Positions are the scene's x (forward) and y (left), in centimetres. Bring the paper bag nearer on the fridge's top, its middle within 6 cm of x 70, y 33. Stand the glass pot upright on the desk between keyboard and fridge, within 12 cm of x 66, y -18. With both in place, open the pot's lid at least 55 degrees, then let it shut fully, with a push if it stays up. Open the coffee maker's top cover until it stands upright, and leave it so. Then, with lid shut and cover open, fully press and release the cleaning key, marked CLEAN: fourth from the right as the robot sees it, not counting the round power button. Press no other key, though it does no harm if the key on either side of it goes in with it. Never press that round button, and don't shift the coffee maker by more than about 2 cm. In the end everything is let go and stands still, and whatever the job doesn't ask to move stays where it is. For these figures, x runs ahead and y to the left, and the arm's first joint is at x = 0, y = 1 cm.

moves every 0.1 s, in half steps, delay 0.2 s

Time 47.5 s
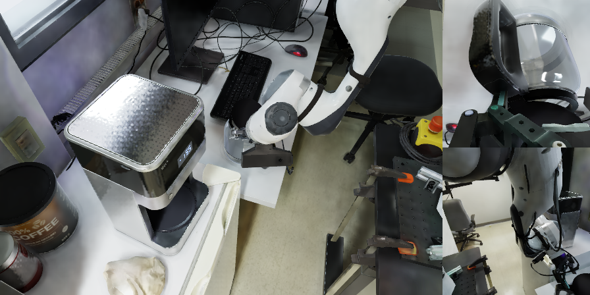C550 R523693422489581557401494489087e604550397

R497506503
R498506501
R500506500
R500506500
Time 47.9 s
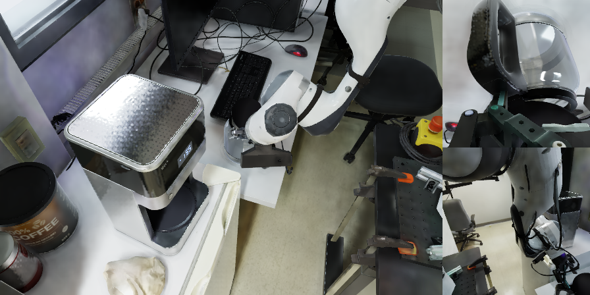C550 R522693423489581558401494489087e603550397

R500506500
R500508500
R500508500
R502508499
R501508502498510501500
R502508506498518501500
R505508509497524500500
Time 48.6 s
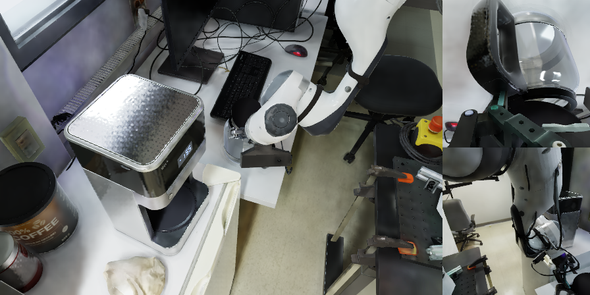C550 R522693423488580558401493490087e603551397

R506508508499528498500
R506508508497530497500
R508508506497532497500
R509508505496532498500
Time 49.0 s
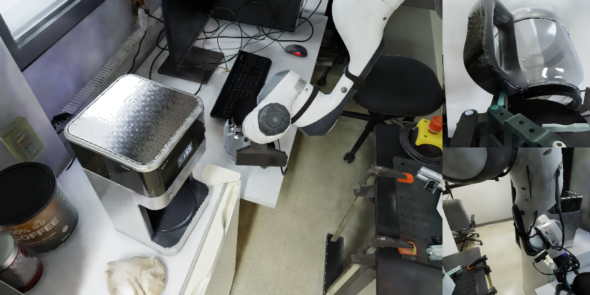C550 R522693424493580560400492499087e602551396

R509508505497532500500
R511508504497532500500
R511508504496532498500
R511510501496532498500
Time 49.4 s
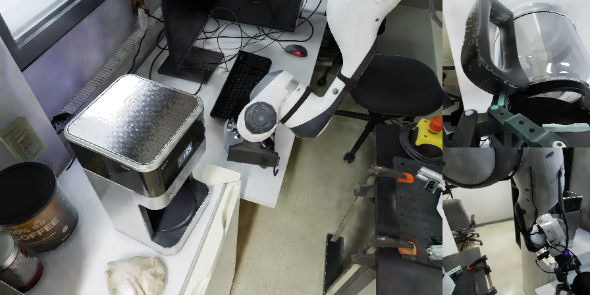C550 R523693427502580560401492513087e600553396

R511510501494532499500
R512510498494526499500
R510510494494518499500
R511510491495512497500
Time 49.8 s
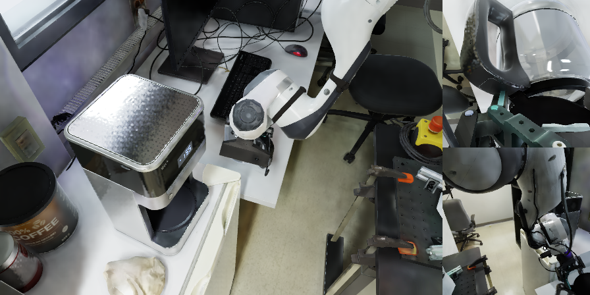C550 R523693428510580560404492526087e599555396

R511510488495508497500
R511510488495506497500
R511510488495506497500
R509510489495506497500
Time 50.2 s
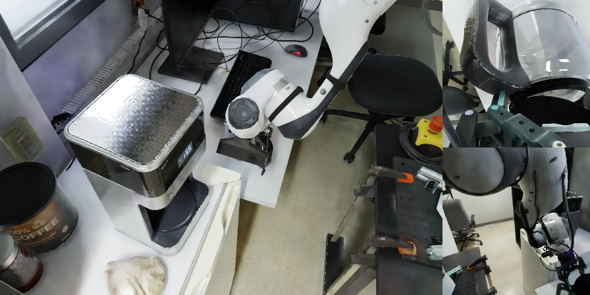C550 R523693429512580559405492530087e598556396

R509508492
R506506495
R506506495
R506506495
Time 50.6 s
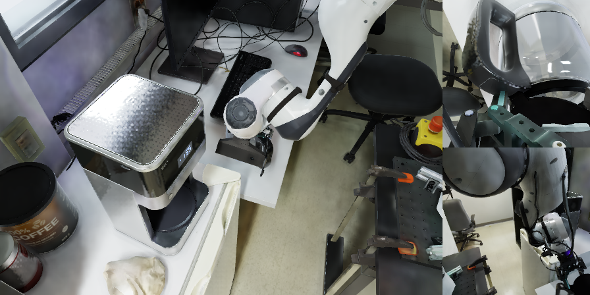C550 R524693428514580558406493533087e598556396

R506506495
R506506495
R506506495
R506506495
R506506495
R506506495
R505506496
R509494495
R513482494
R518470490
R518456487
R521446485
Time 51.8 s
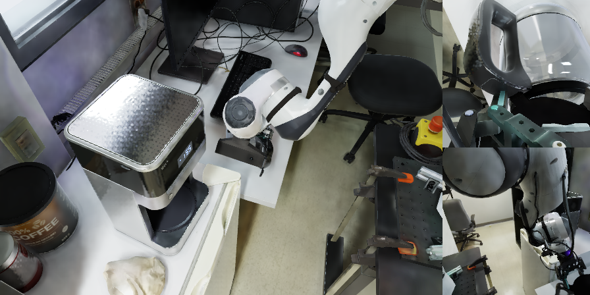C550 R524693427515581557406493534087e598556396

R524434485502494499500
R521436490504494499500
R517442499504492499500
R515450506507494499500
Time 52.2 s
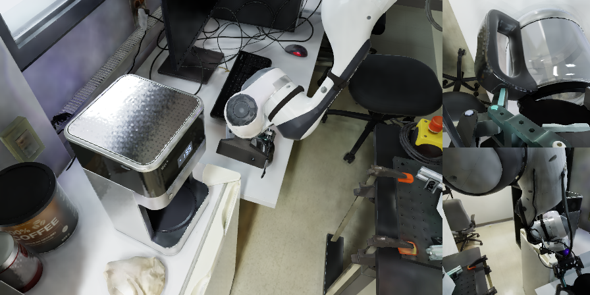C550 R525692424515582555407494536087e600555397

R512456508506494501500
R509460511506494501500
R509460511506494501500
R506462510506496501500
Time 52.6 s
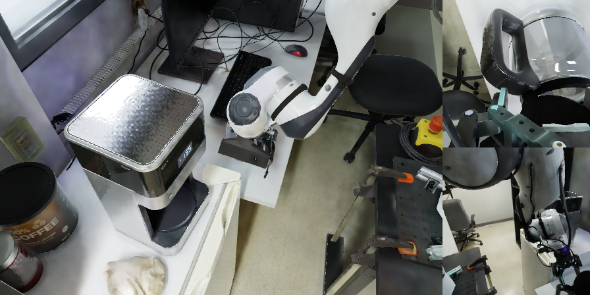C550 R527690423515582555406494535087e601552396

R501468510504496502500
R498478507
R497490503
hold
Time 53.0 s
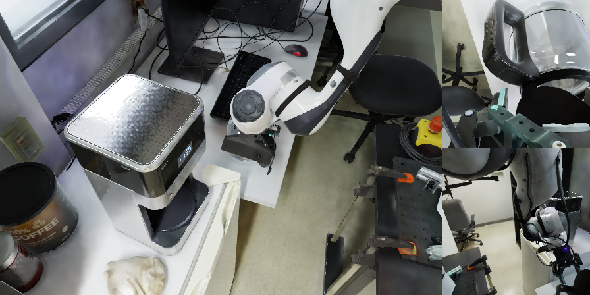C550 R528686424515581557406493534087e602549395

R496508498
R496510498
R497510500
R497510500
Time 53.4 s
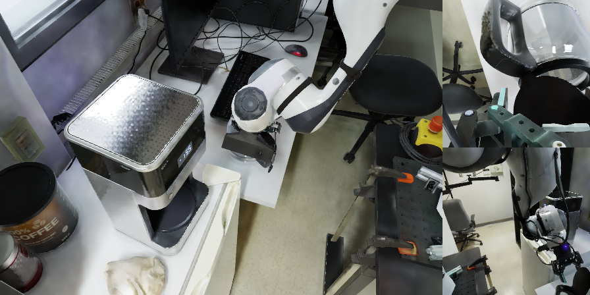C550 R528684424514581558406493533087e603547394

R497510500
R497510500
R497508500
R497506500
R496504501
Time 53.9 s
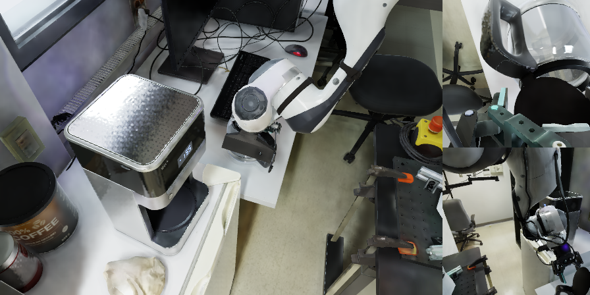C550 R528684424514581557406493533087e603548394

R494502502
R493500504
R494500505
R495498504
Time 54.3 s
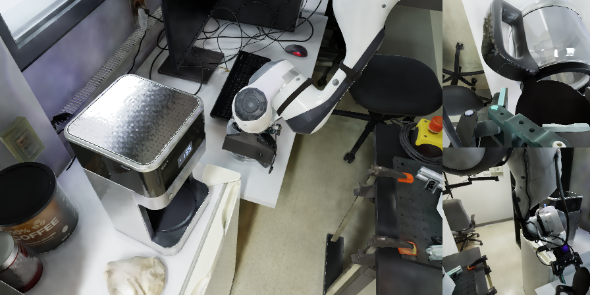C550 R528685424514581557406493533087e603548394

hold
hold
hold
hold
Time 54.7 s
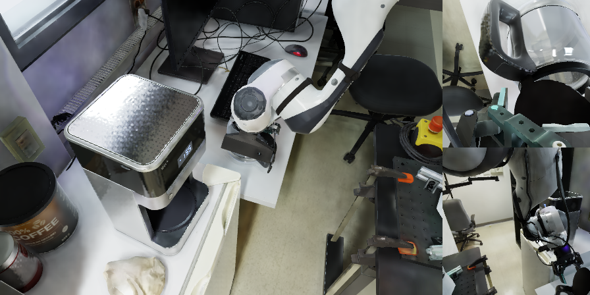C550 R528685424514581557406493533087e603549395

R495512507
R489526515
R482534513
R475538508
R465530493
R457520483
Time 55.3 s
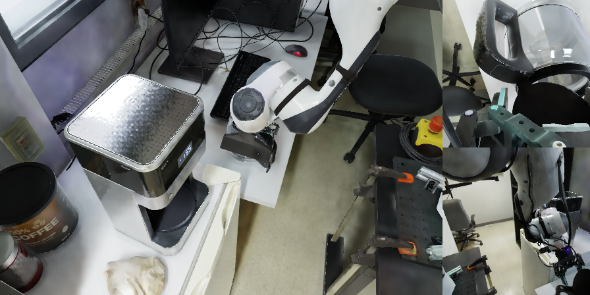C550 R527688426514581557406493533087e602551396

R456498479
R461482481
R474456485
R484434487502502496500
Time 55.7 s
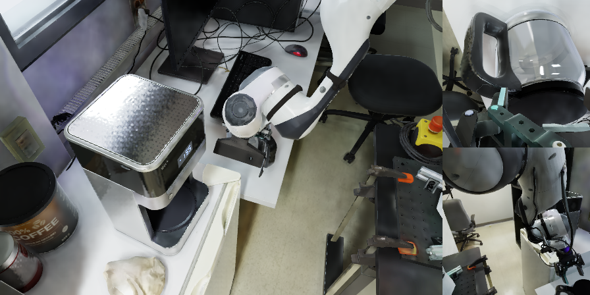C550 R521691424512582556406492532087e599555396

R497442490501504494500
R506454495502504496500e503468479
R513470497502504496500e502474483
R516480494502504496500
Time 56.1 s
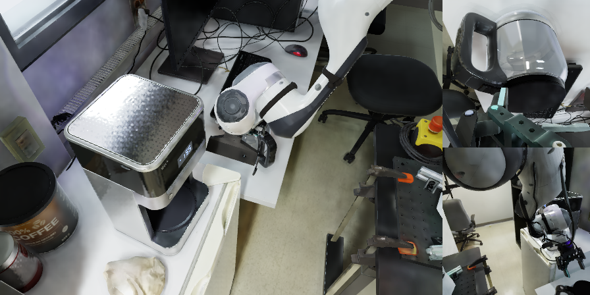C550 R516685423511582557405491531087e598553394

R518486493501504494500
R518486493502502496500
R515486496
R512486498
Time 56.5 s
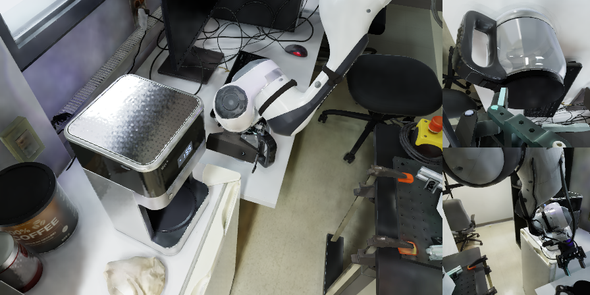C550 R516684423512582556406492532087e598552393

R509490498
R504494499
hold
hold
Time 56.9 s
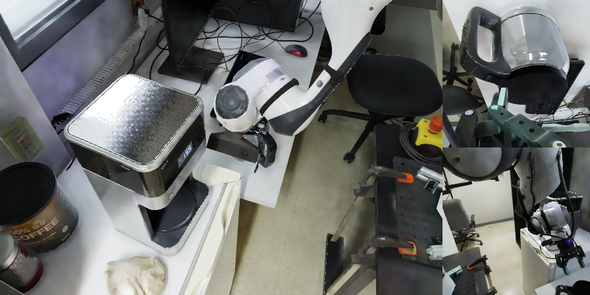C550 R518682422513581557406493532087e598550392

R500504500
R498504501
R497504500
R497504500
R497504500
R497504500
R497504500
R497504500
R500472472502486499460
R504440442506472498460
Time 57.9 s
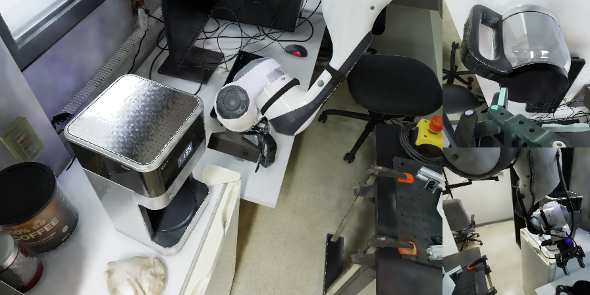C550 R518682423514581557406493532087e598549391

R507408418509456498460
R512384409512448495460
R521372410513444497460
R527370414515442496460
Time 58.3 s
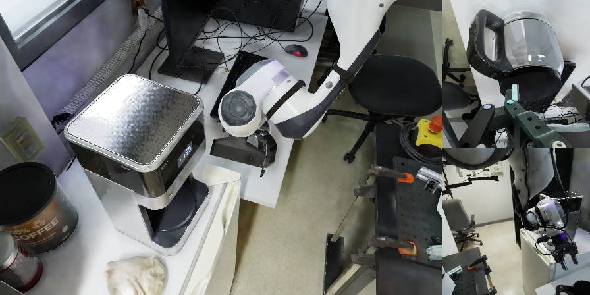C550 R517676414508580560403493522058e600544388

R532372416513440494460
R534374419513440494467e595382376
R531376419513442494478e599390360
R531376419516444494488
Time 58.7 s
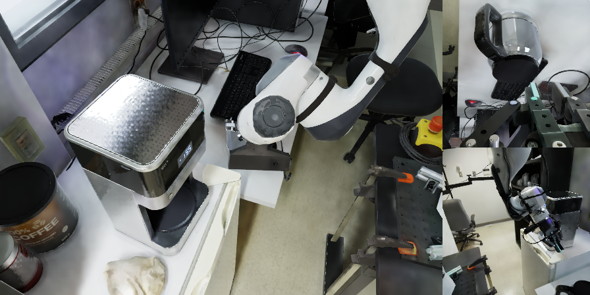C550 R517660399492577563400494496017e608529376

R524380417516444494500
R519382416517444496500
R504392418517446499500
R494398419517446499500
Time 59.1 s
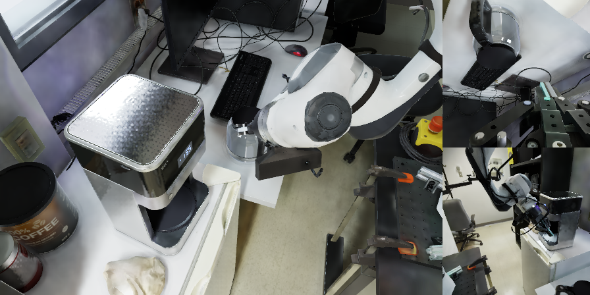C550 R518644385475574562405495468000e620517359

R481412424516450500500
R472426429516454500500
R470440439514460501500
R463452437511462501500
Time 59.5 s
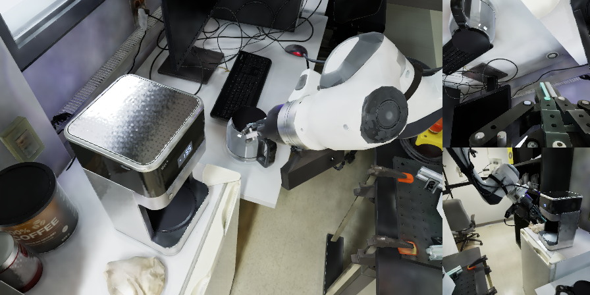C550 R515630372459571558416496445000e630512340

R455456434510460502500
R449460436510460502500
R442456434508460504500
R436454433508460504500
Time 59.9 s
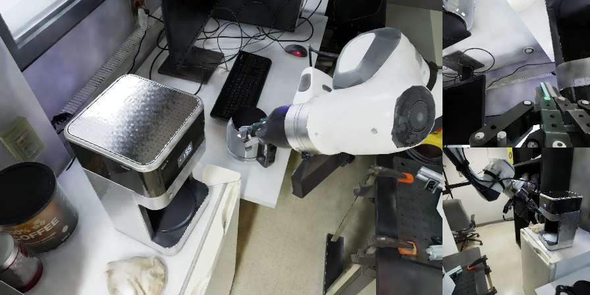C550 R510624362448568552427497432000e634511334

R438456435508460504500
R450468450508470504500
R456474453507472502500
R460480458504474502500
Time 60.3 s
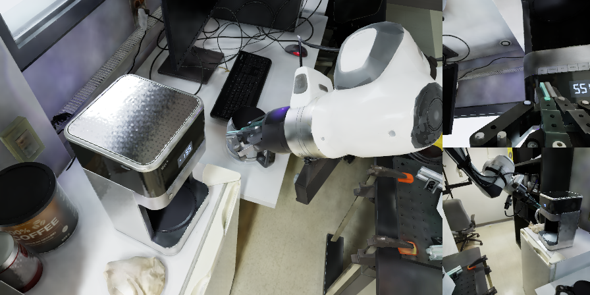C550 R503618354439565545439498421000e634511333

R460482458503476500500
R462484464503478500500
R466486466503480500500
R470488470503482500500
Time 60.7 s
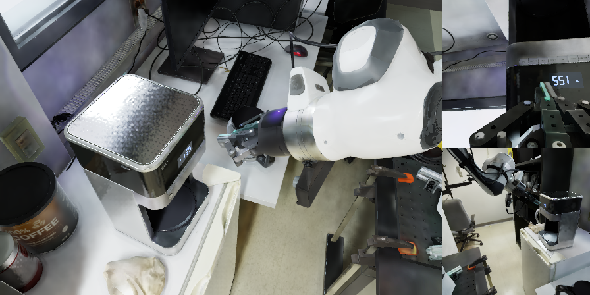C550 R499615349434563541446499416000e634511334

R471488472502482499500
R473488473502484499500
R473488473503484500500
R475490476503484500500
